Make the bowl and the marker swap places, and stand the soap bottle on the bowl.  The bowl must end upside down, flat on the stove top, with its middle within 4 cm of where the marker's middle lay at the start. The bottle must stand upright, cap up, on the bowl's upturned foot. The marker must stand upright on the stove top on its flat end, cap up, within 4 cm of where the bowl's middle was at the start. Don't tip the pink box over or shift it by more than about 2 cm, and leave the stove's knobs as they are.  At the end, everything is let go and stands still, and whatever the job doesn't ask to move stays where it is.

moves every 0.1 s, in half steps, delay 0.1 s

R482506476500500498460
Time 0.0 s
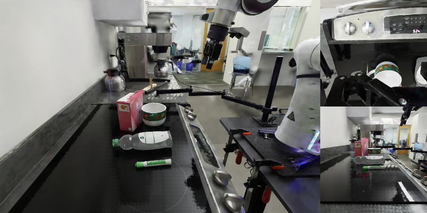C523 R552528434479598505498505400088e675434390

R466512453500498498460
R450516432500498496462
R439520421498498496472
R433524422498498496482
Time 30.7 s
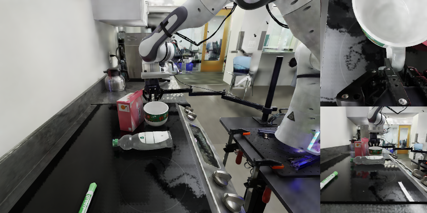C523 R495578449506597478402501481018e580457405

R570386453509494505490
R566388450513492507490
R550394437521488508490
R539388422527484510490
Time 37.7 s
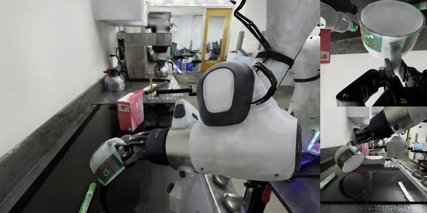C523 R478562337423540549446500416018e594451352

R591598484476508460490
R585604488469508451490
R580602495469506447490
R561576506478504458490
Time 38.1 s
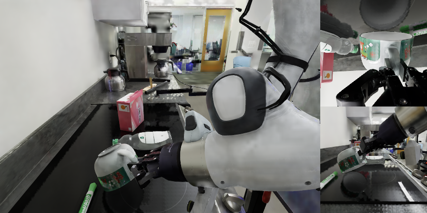C523 R486573331431557544445498417018e594451353

R555568509480504462490
R553564507481504464490
R555564503481504464490
R547552504485504471490
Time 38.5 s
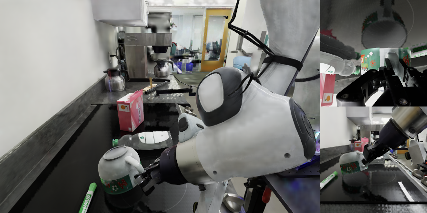C523 R490580330440570538445498417018e592451356

R545550504487502473490
R543548504490502475490
R541550504490502475490
R539548505490504475490
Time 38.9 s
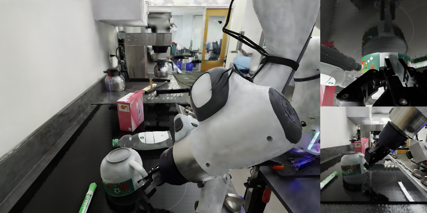C523 R491584329445576534445498417018e590451358

R538548503490504477490
R536546503490504477490
R534544501490502477490
R530540501492502481490
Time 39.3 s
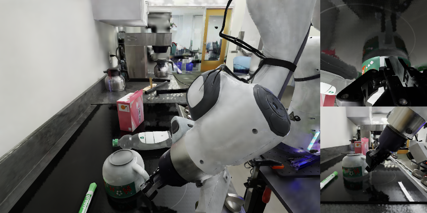C523 R493587329451581532444499417018e589452359

R528532501493502485490
R526528502495504488490
R524524502495504488490
R524522502495504488490
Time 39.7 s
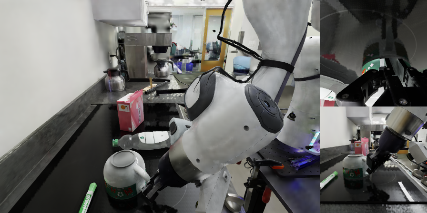C523 R494588329452582531445499417018e588452359

R522522502497504488490
R520518502497502490490
R518516504497502494490
R518516504
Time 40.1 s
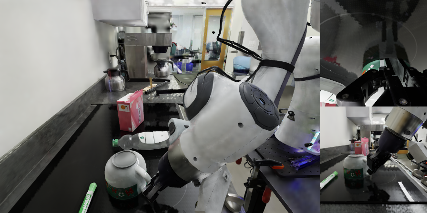C523 R494589329455584530444499417018e587452360

R518516504
R528510516
R539502527
R558502541
R573502554
R582502559
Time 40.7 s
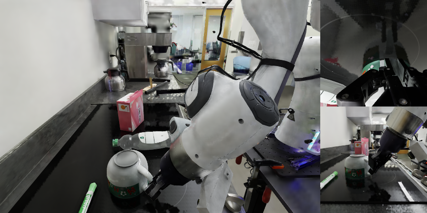C523 R497589331456585529444499417018e589451361

R580502557
R573500552
R556500541
R547500536
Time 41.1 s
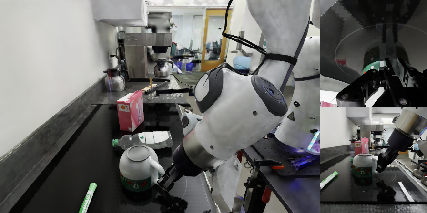C523 R505589336457585529444500417018e592447363

R541500530
R539500529
R537498529
R537498529
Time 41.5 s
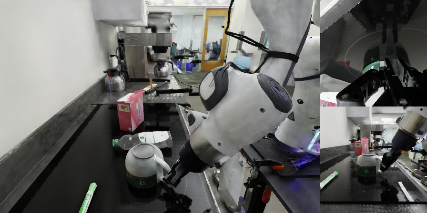C523 R508589338457585529444500417018e593446364

R535498529
R535498527
R528498524
R524498520
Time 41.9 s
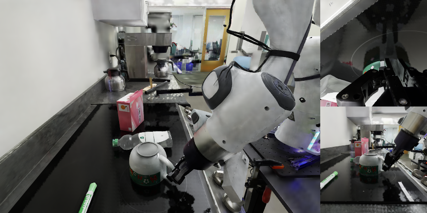C523 R511589340457586529444500417018e594444365

R520498518
R518498516
R515498513
R511498509
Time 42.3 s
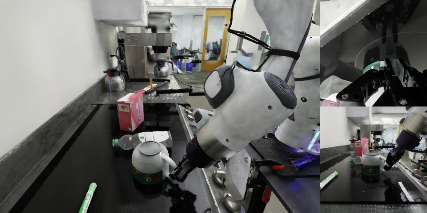C523 R512589342457585529444500417018e595444366

R504498504
hold
hold
hold
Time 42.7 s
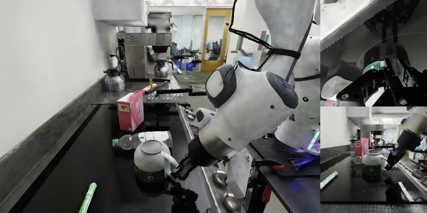C523 R513589343457585530443500418018e596443366

hold
hold
R498498498500500500530
R498498498500500500530
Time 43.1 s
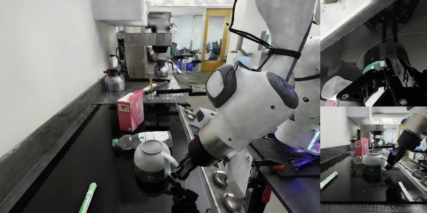C523 R513589343457585530443500418018e596443366

R498498498500500500530
R498498498500498500522
R496496498500498500514
R496496498500498500505
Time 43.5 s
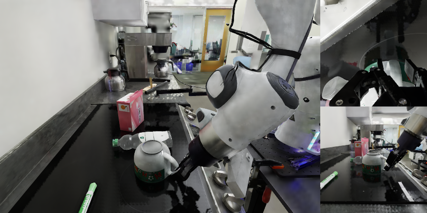C523 R514589343457585530443500418048e596443366

R496496498
R496496498
R496498498
R496498498
hold
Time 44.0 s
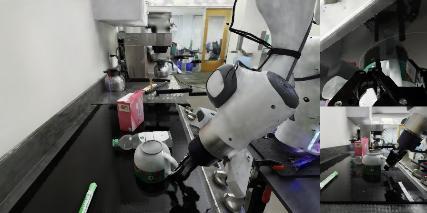C523 R513589342457585529443499418048e596443366

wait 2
R511460487497502494500
R526420476495508490500
R506398473486518481500
R486392483482524474500
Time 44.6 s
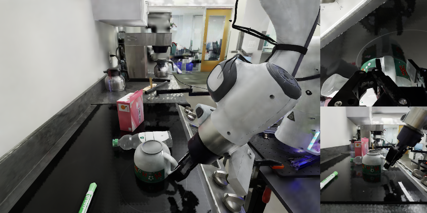C523 R513582338461588527441498419048e599441368

R462412499477528468500
R442438505475530464500
R434468502473532464500
R433488492470532463500
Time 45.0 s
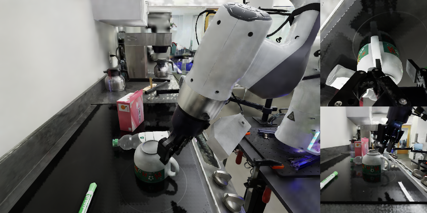C523 R505567339477595519429497429048e602438373

R432504482468530463500
R431514474466530463500
R429520472463530463500
R429522470461532465500
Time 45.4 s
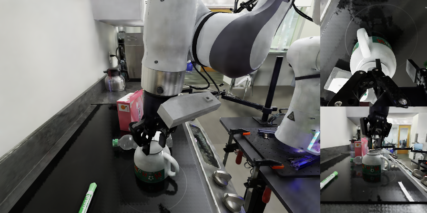C523 R495564339492600505419497442048e595441375

R429522470459532466500
R429522468457530468500
R428522464455530470500
R426522465453530470500
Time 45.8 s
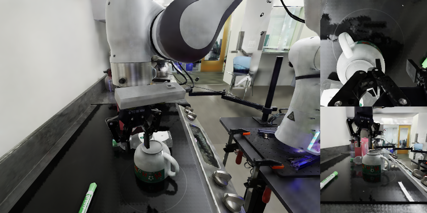C523 R484565338503599487410497456048e585449379

R424524463451530472500
R422524463449530474500
R420528463448530477500
R418530461446530479500
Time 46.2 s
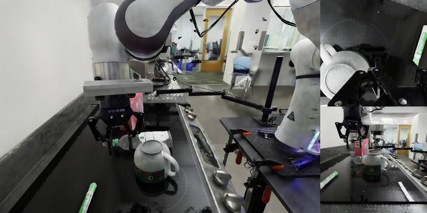C523 R473566337508594466404497471048e576459384

R416536461446530481500
R420540461448526483500
R436536464457520486500
R451538464463516487500
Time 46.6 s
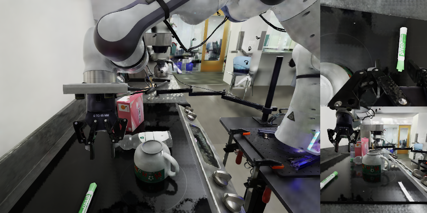C523 R461571335505584446401497485048e568470388

R465536465469514489500
R475532466471510491500
R481528470475508490500
R486524473477508492500
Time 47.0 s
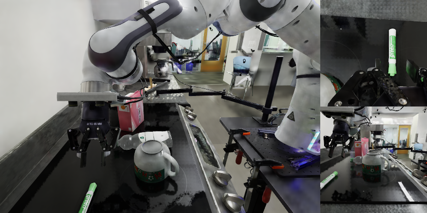C523 R456576333504579438400498491048e564479390

R488522475479508492500
R490520477479506494500
R490520479481506494500
R490520479481506494500
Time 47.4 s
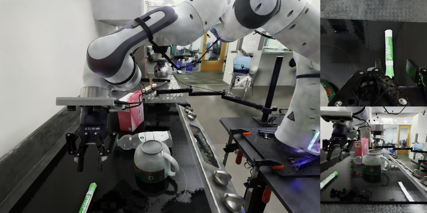C523 R455578332503576435400498493048e562483391

R492516481483506493500
R494512480483506493500
R498508482485504493500
R500506482488504495500
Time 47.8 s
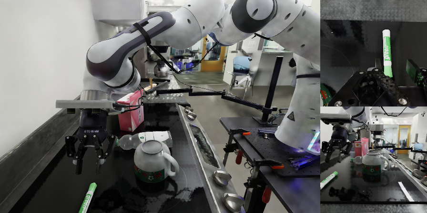C523 R453580332502574433400498495048e562485391

R502504482488502495500
R502504482488502495500
R503506488489502495500
R503506494494502497500
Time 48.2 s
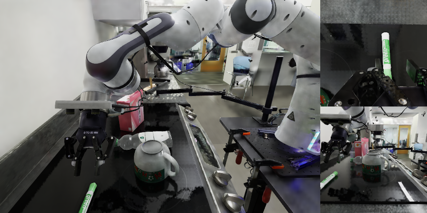C523 R453580330502572430400499496048e561487391

R504502498
R504498498
R502494498
R502494500
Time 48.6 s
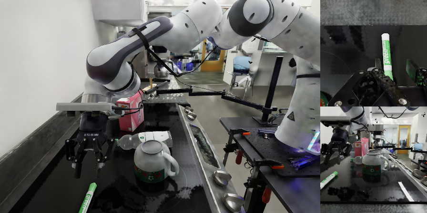C523 R453581330502570429400500497048e561488392

hold
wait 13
R505520484
R505536469
R505548461
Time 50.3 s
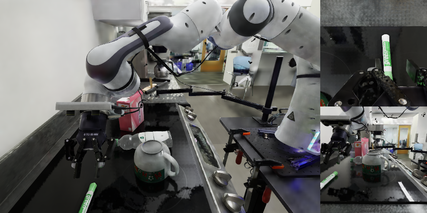C523 R454581329503570429400500496048e561488391

R499542466
R489546473
R484544479
R480544484
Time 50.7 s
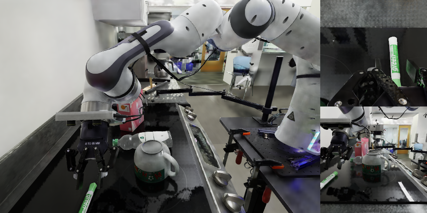C523 R457586324505571430400502494048e560490389

R479542486
R477538486
R475534486
R472532484
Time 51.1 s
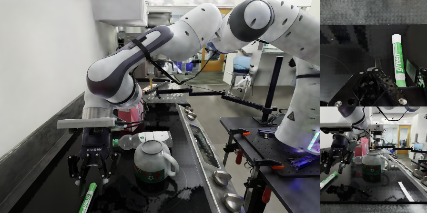C523 R458590323506571430400503495048e560492389

R472532484
R473530486498504504500
R473526488498504504500
R471520491499504506500
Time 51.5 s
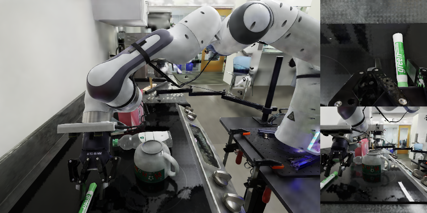C523 R458592322506571430400503495048e560493388

R473516492499504506500
R473514492501504506500
R477512494
R482508496
